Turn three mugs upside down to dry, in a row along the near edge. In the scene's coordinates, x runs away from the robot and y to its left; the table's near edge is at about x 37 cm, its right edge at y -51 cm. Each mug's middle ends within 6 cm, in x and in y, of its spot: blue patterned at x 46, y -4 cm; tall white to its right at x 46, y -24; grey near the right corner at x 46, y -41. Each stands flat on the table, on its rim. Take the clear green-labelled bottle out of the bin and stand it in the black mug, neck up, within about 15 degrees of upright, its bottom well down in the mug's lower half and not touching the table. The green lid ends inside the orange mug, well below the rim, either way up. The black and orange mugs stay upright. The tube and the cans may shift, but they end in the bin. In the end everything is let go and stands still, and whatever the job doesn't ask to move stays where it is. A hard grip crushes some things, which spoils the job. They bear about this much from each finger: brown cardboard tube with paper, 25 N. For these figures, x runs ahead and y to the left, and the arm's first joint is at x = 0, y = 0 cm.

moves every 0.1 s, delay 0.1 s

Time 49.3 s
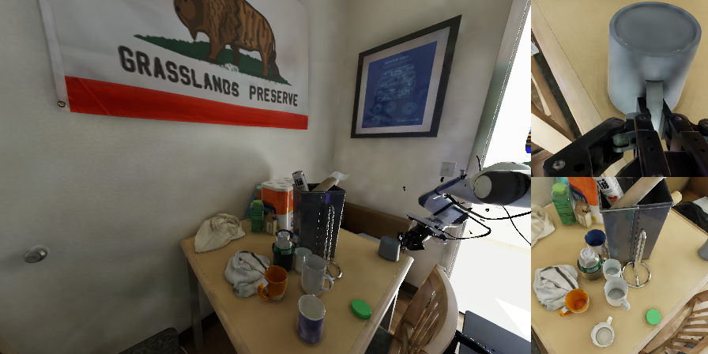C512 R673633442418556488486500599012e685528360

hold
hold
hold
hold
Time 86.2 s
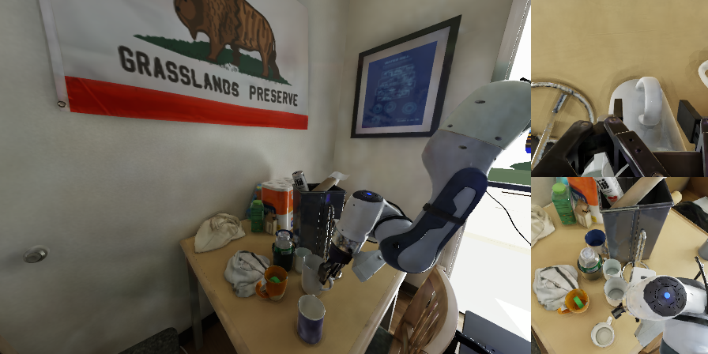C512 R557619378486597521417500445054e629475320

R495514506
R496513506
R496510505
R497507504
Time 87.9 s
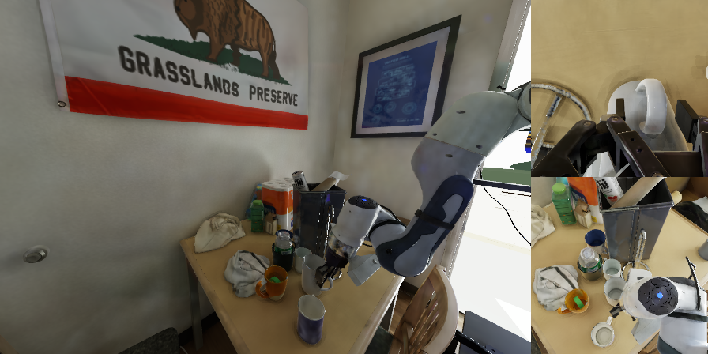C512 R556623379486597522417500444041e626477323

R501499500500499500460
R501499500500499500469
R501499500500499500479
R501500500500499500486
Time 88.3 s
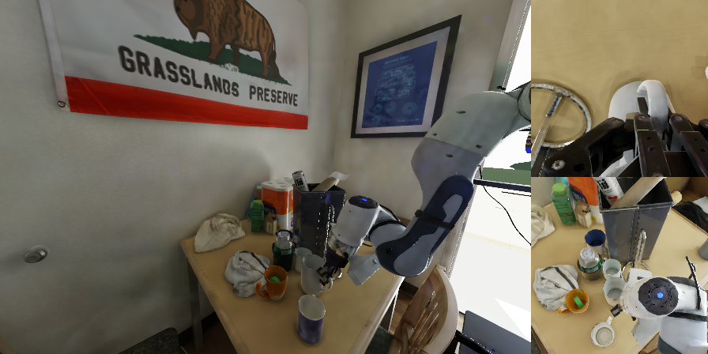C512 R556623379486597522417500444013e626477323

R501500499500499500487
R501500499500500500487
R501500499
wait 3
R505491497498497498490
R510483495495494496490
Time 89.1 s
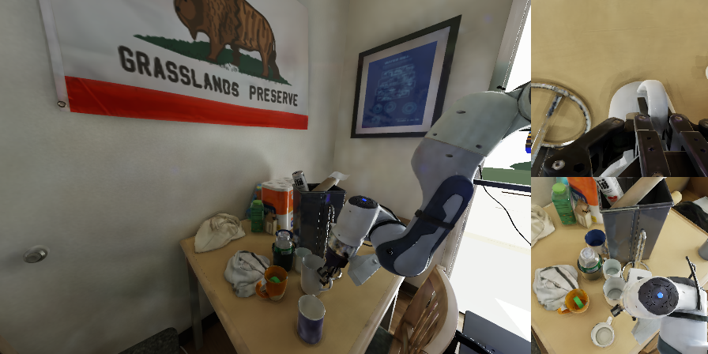C512 R556623379485597521418500443013e627477323

R521476491492489493490
R531470488490486490490
R540467484490483488490
R546467481490482487490
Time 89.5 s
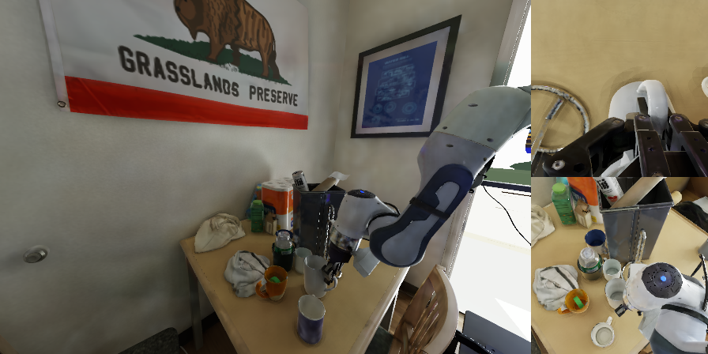C512 R560620378488599511424498435013e632475322

R539471482492486489490
R540473481492485488490
R541474481491484487490
R531478485493487489490
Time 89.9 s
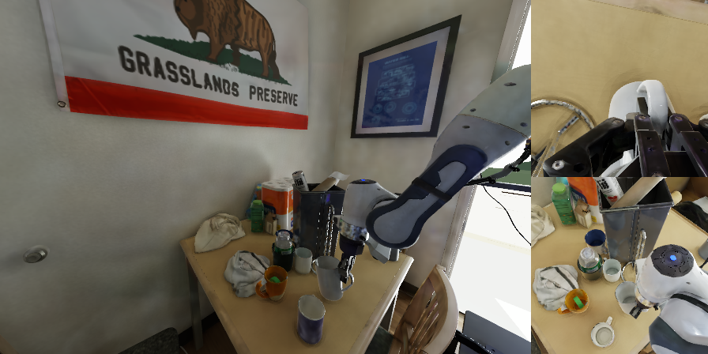C512 R573615373499600500436499423013e637471315

R528478488493486489490
R526478490493485487490
R525479491492482485490
R522478496492480483490
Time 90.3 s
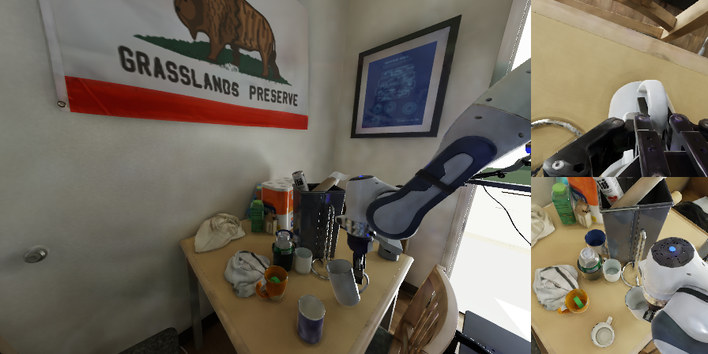C512 R583612369511599493448500414013e638469310

R520478501492480482490
R518479502493480481490
R515481502493480481490
R513484501494479480490
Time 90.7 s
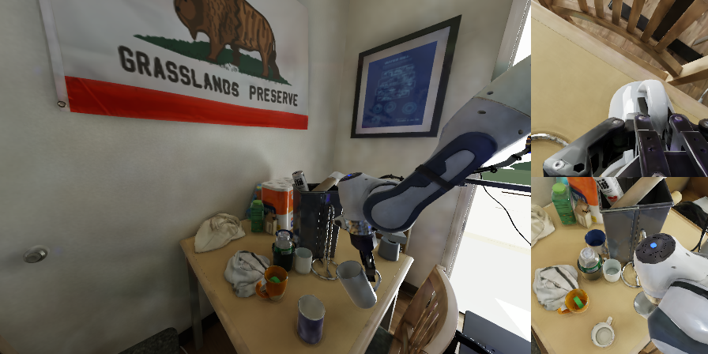C512 R592608369533594491470501405013e637469311

R512486501494479480490
R511487502495479480490
R509489504497480480490
R508491506498480479490
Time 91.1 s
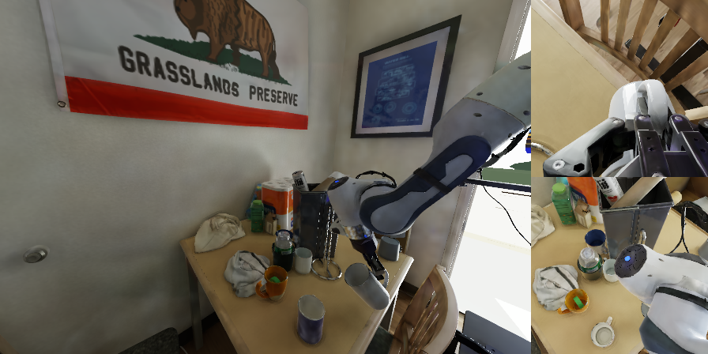C512 R598606369551586497491501400013e635471314

R506493508499480479490
R504495509500480478490
R502496510501480478490
R502496510503480478490
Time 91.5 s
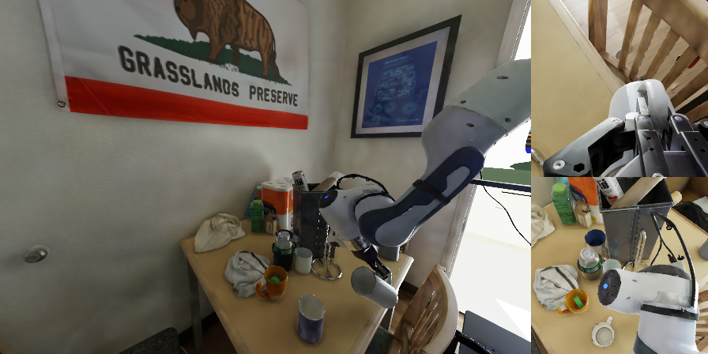C512 R602607371566574510514500401013e631474319

R501497512505481479490
R501497514506481479490
R500500521509482479490
R498502527510482479490
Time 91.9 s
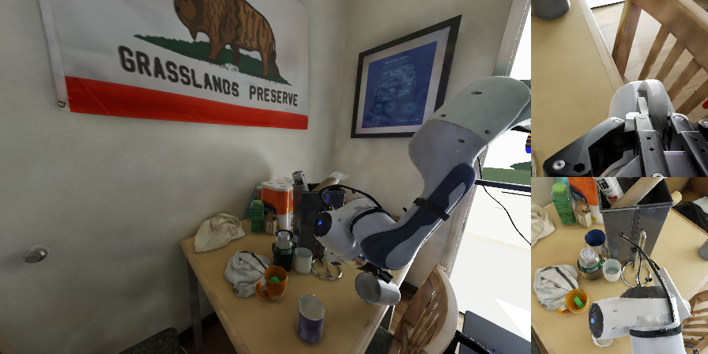C512 R603609373574563525534498406013e627477324

R495505530512484481490
R493507529512486483490
R492506525511489486490
R492504521510491488490
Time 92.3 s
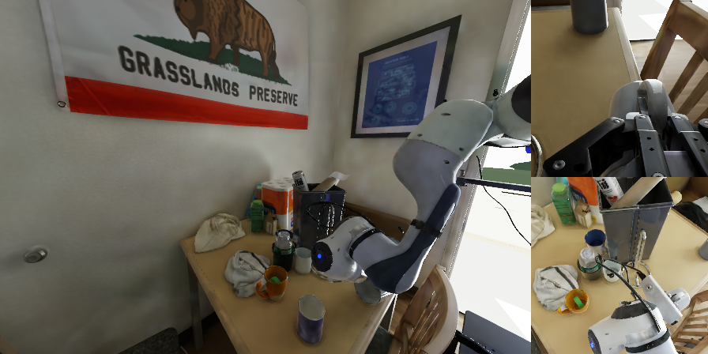C512 R603613380576548544551498414013e621483330

R493501517510493490490
R494497515510494491490
R494498512509495493490
R495497509508497495490
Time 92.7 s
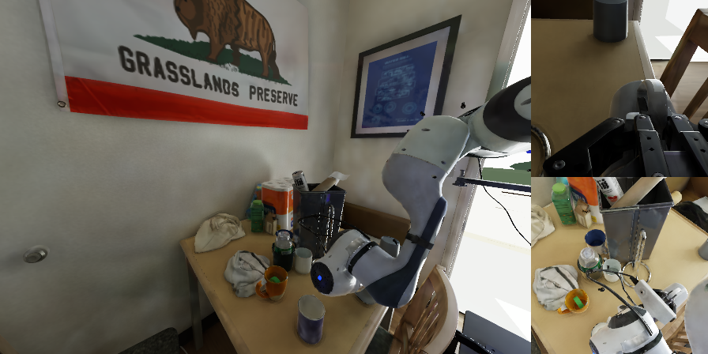C512 R602616385575539554559497420013e616489334

R496500507508499496490
R497502505507499497490
R497504504507499497490
R497504503506500497490
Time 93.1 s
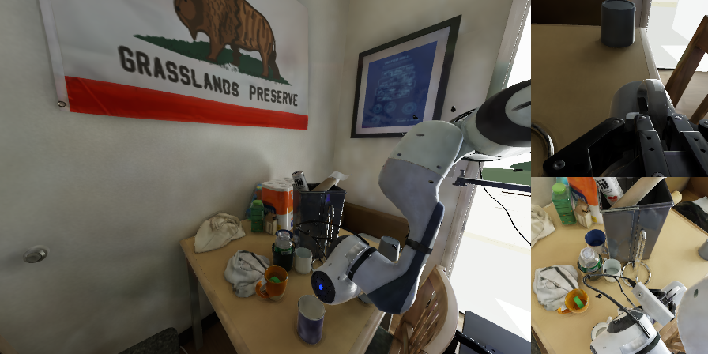C512 R602616386574535557562497421013e614490334

R497503503506500498490
R497503503505501499490
R498503503505501500490
R498502503505502500490
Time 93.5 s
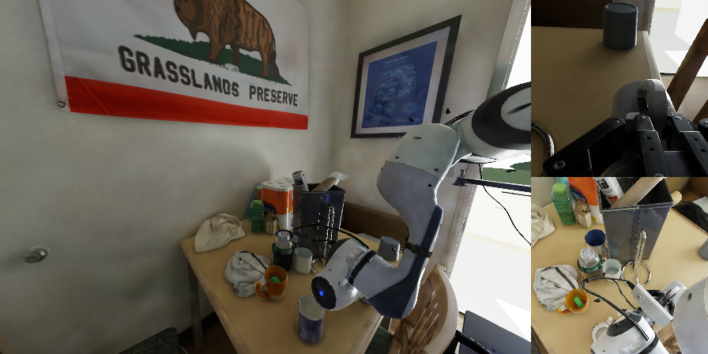C512 R602617386574534558563497422013e613492335

R498502503505502500490
R497502503504501500490
R497502502
R498502501
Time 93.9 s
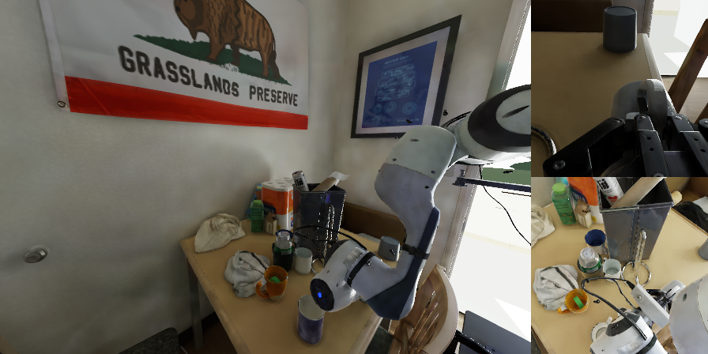C512 R602617386575532558562499421013e612492335

R498502501
R498502501
R499502501
R499502500
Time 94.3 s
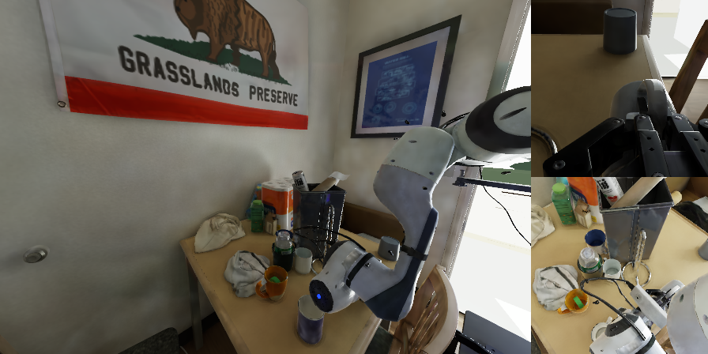C512 R602617386575531558561500421013e611493335

R499502500
R499502500
R499502500
R499502500
R499502500
R499502500
R499502500499500500514
R499502500499500500512
R499502500499500500512
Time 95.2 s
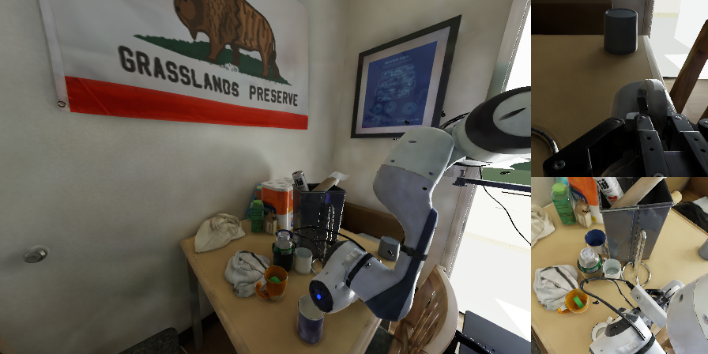C512 R601617387575531559562501421021e611493335

R501502498
R502502496
R502502496
R502502496
R502502496
R502502496
R502502496
R502502496
R502502496494501507500
R502501496488501513500
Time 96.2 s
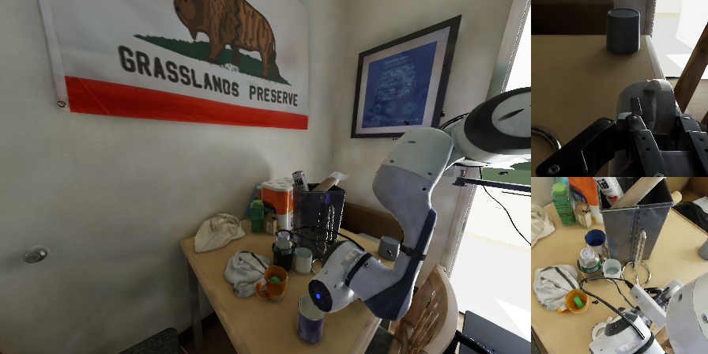C512 R601617387574531559562501421025e613492335

R503502496483501519500
R505502495480500523500
R506502493479500525500
R508501489479500525500
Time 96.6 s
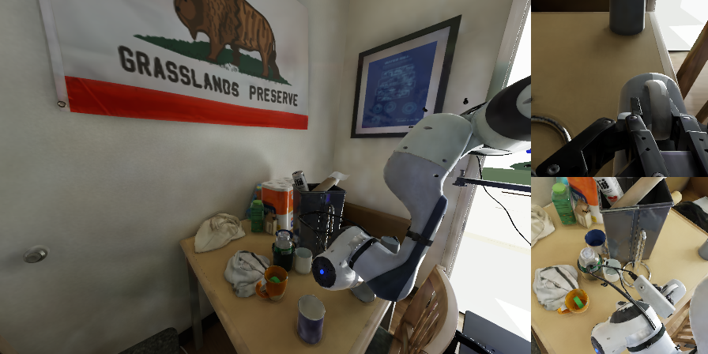C512 R599617390567552553562502421025e620485331

R509501487479500524500
R508501486479500523500
R508501486480499522500
R508501485480499522500
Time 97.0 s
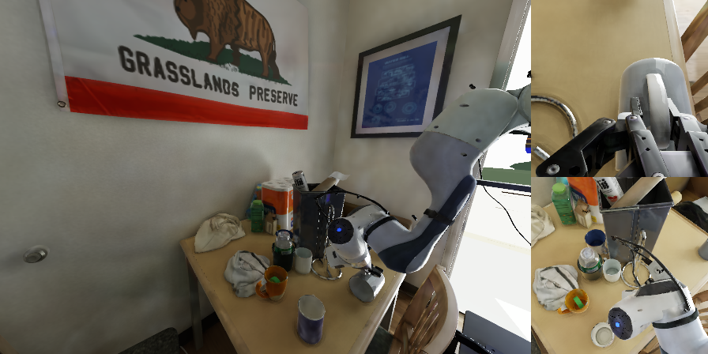C512 R600618390551576541561502420025e631476325

R508501485481499522500
R508501485481499521500
R508500485481498521500
R508500485482498520500
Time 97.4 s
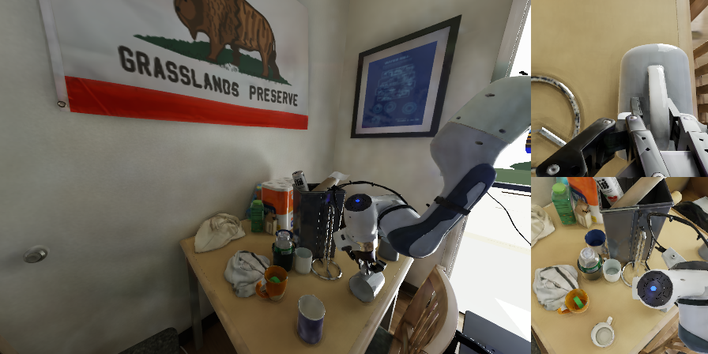C512 R599618390533590527560502420025e638473321

R508499486482498520500
R508499486483497520500
R508499486483497520500
R508498487483496520500
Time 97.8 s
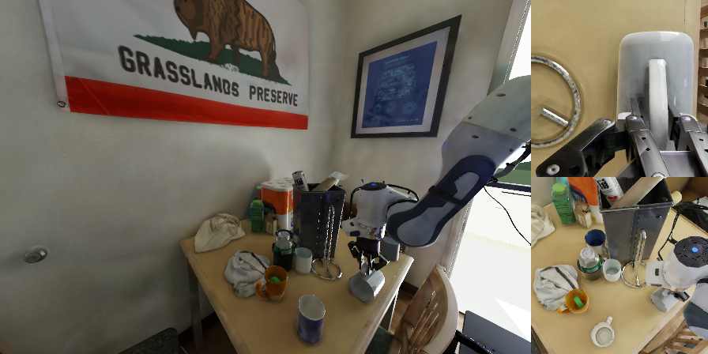C512 R599619389508599508558502419025e644472319

R508498487483496519500
R506497488484495520500
R504498489483495520500
R501498488482495521500
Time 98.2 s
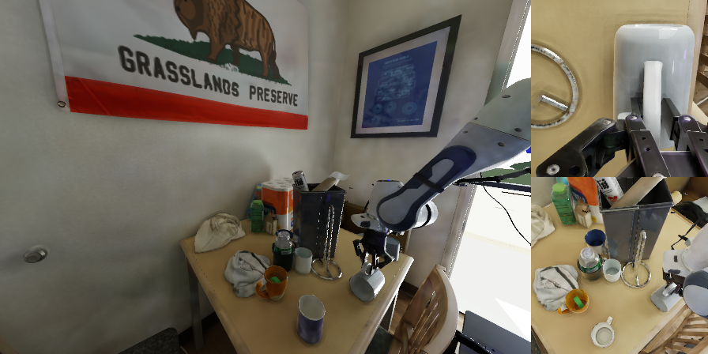C512 R601619389487599493558502418025e648472321

R498497489481495522500
R494496490480495524500
R492495491480495525500
R491494491480495526500
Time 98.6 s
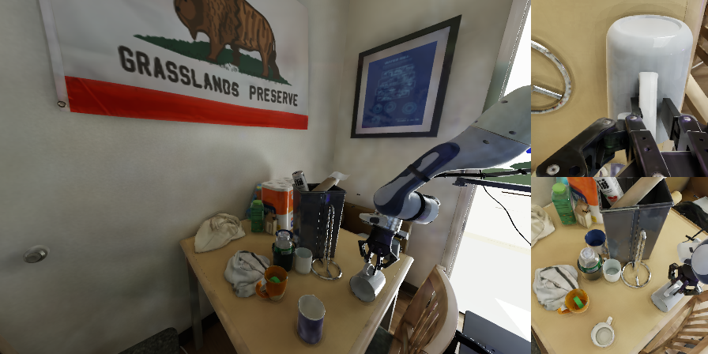C512 R603619388470593480557500418025e655474326

R490495490480495527500
R489495490480495528500
R489495489480495528500
R489495489480495529500
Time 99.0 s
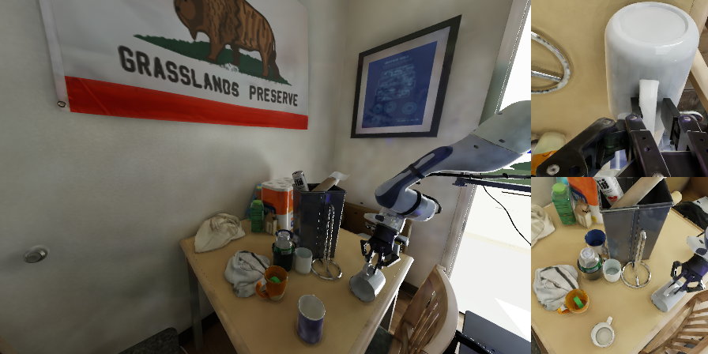C512 R603619389452580465557499418025e665481334

R490496488481495529500
R490497488481496529500
R491498488481496529500
R491499488481496529500
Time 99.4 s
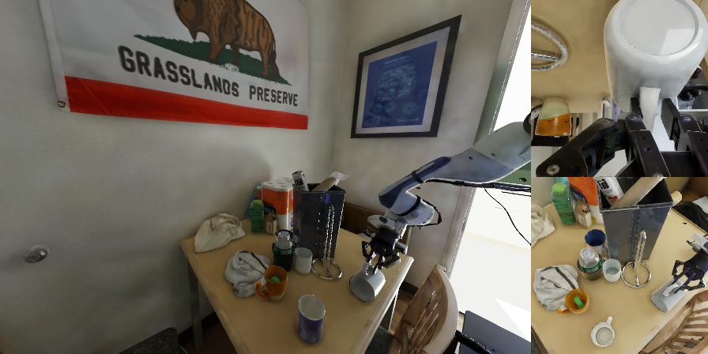C512 R603618389434557452558498418025e677493344

R492500488486496523500
R493500489492496516500
R494501489497496510500
R494501489500495506500
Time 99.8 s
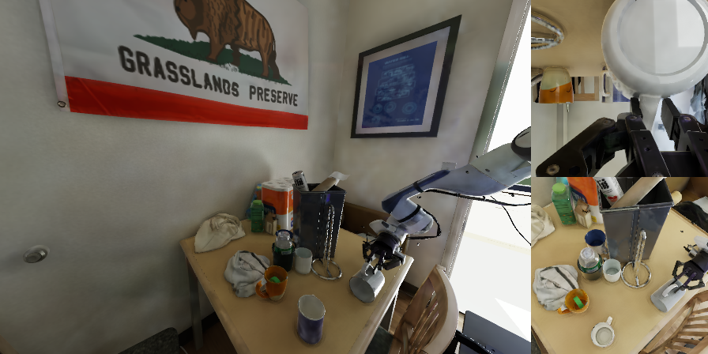C512 R602618389426540446557497418025e683503349

R494502489502495504500
R494502489502495504500
R494502489502495504500
R494502489502495504500
R494502489502495504500
R494502489502495504500
R494502489502495504500
R494502489502495504500
R494502489502495504500
R494502489502495504474
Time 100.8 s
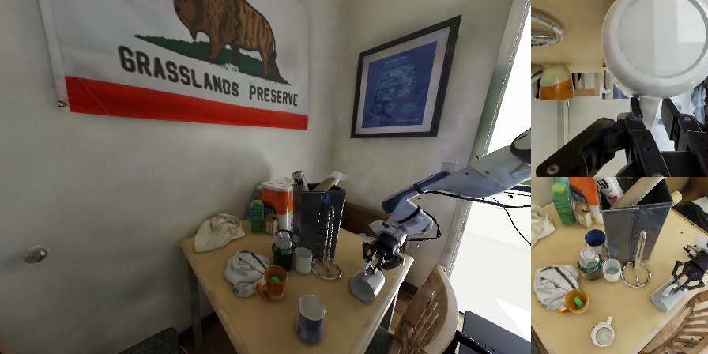C512 R602618389425538446557497418025e684505349

R494502489502495504474
R494502490503495503478
R495503491503496503486
R495503491503496503486
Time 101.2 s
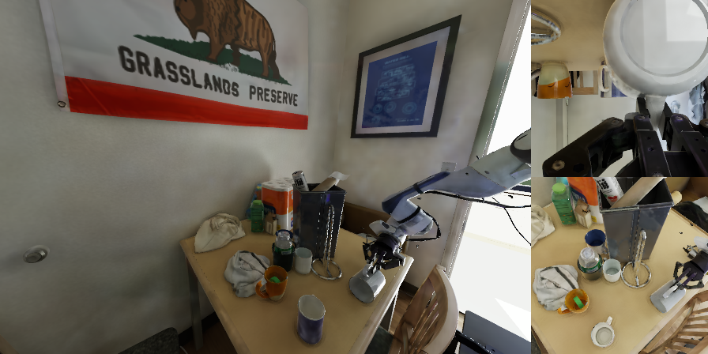C512 R602617388425537445558496419014e684504349

R495503491503496503486
R495503491503496503490
R495503491503496503490
R495503491503496503490
R495503491503496503490
R494496491507496498490
R493489490510496494490
R493483491515495488490
R493478492519495482490
R498475494521495477490
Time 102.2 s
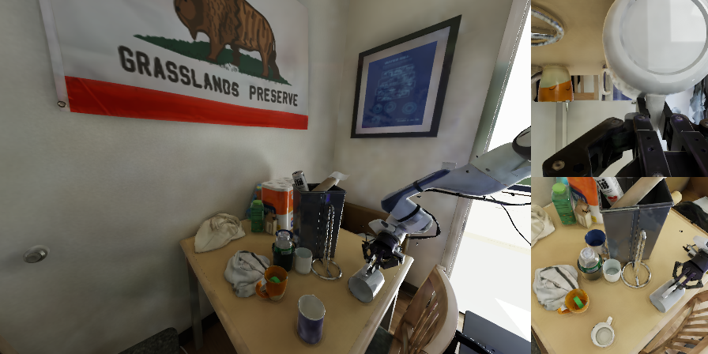C512 R600617389427545448558499418014e681499347

R503474495522495474490
R510476497521496472490
R515478497521496472490
R519481499520496472490
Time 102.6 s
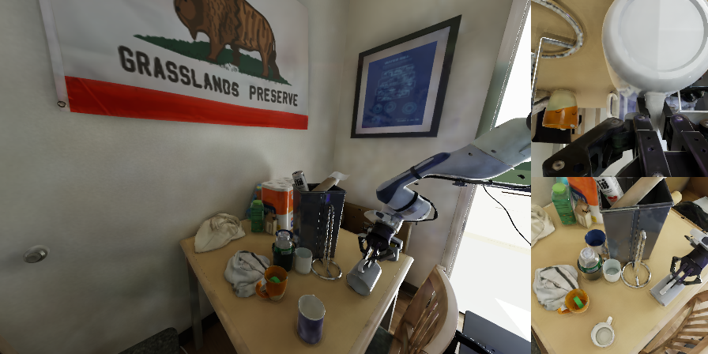C512 R600613393441570459558501419014e671486339

R521484500519496473490
R522487503518496473490
R522490505518497473490
R524494507518497473490
